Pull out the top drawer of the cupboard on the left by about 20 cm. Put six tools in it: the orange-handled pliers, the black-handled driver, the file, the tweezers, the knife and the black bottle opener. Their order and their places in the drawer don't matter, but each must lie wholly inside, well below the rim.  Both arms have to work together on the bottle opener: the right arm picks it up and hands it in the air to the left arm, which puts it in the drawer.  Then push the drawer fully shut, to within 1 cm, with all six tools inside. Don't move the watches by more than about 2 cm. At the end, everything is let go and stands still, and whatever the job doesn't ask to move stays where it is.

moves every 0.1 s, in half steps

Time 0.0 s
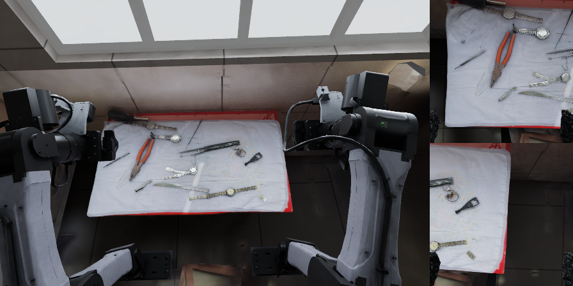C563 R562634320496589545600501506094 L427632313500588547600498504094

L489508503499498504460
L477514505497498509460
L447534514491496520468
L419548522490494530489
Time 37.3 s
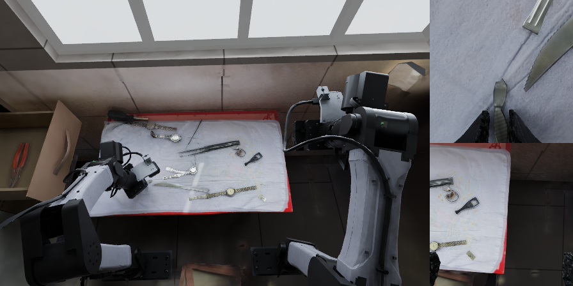C563 R562634320496589545600501506094 L435706310519597516561500421017

L488508498496498507493
L488508498496498505494
L491508495496498505495
L492508493496498505495
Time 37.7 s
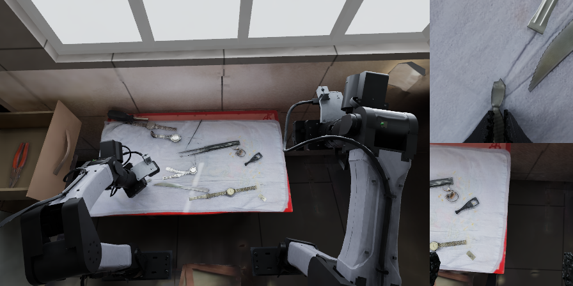C563 R562634320496589545600501506094 L434706310519597516562501421010

L492508493496498505495
L492508493496498505495
L492508493496498505506
L492508493496498505500
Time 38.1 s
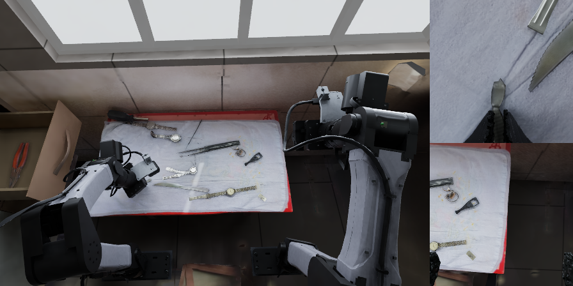C563 R562634320496589545600501506094 L434706310519597516562501421010

L492508493496498505500
L492508493496498505500
L492508493496498505500
L492508493496498505500
L492508493496498505500
L492508493496498505500
L492486493496498505500
L490464492496498505500
L473422499497492508500
L458382505500486506500
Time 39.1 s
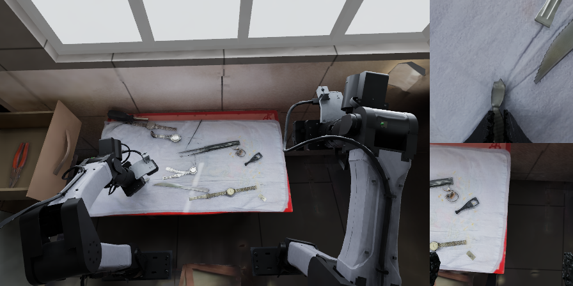C563 R562634320496589545600501506094 L432703311515598515562502422010

L435356512504474508500
L415348508505466510500
L406356496499460508500
L406362492497458508500
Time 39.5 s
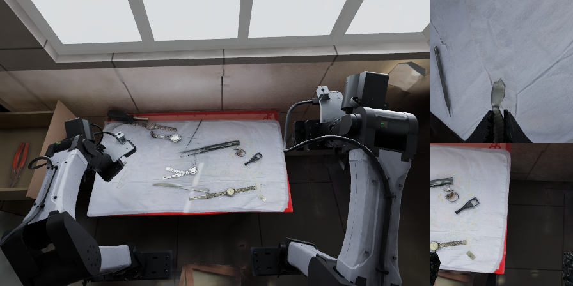C563 R562634320496589545600501506094 L419685318506597522572511432010

L406366490497458508500
L406376490494458506500
L399394486494456506500
L389404484494452506500
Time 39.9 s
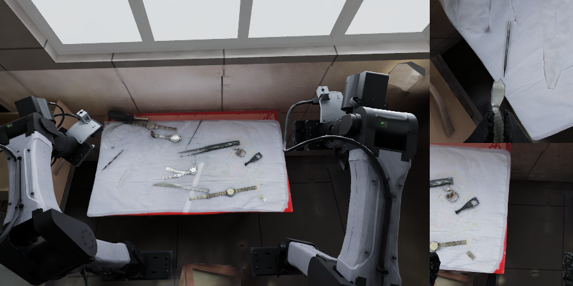C563 R562634320496589545600501506094 L397663323493596527585520451010

L377422476496452505500
L368436473498452506500
L363458467500452506500
L361472467501454509500
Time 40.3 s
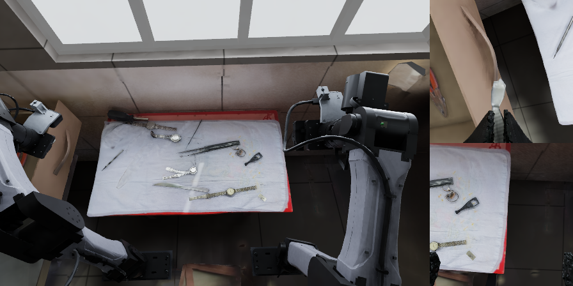C563 R562634320496589545600501506094 L373655322481595524593525473010

L361482469503456509500
L355484473505458510500
L356490476505458510500
L360498477506460508500
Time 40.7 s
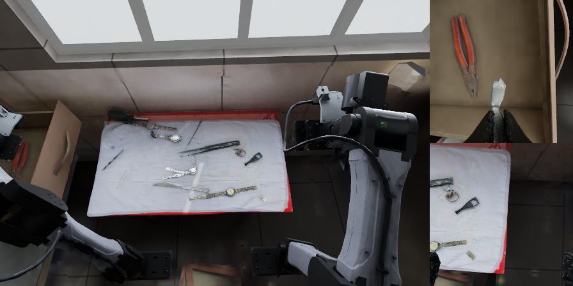C563 R562634320496589545600501506094 L347657320471593520595531494010

L389526478504466499500
L412550479504474493500
L449570483502484486500
L468576494506490483500
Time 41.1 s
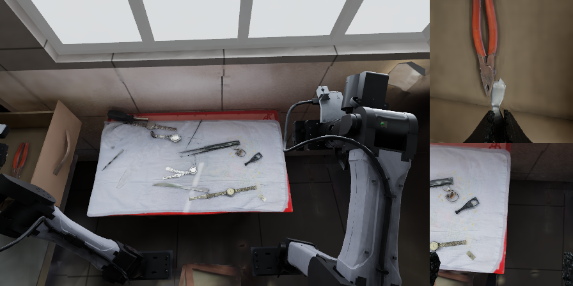C563 R562634320496589545600501506094 L333669316473595514596527505010

L480572502509496484500
L491576508512498483500
L499578510512500483500
L500576513513502487500
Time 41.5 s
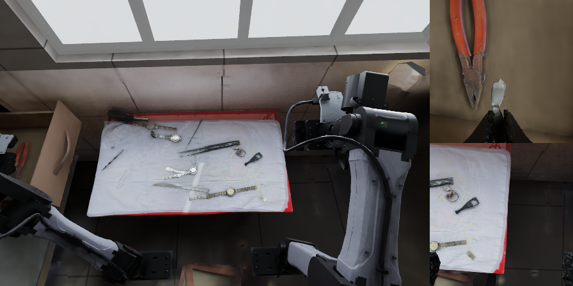C563 R562634320496589545600501506094 L331682315480597512598520506010

L501564515513502492500
L501556517514502496500
L498546518515502499500
L499540516515502501500
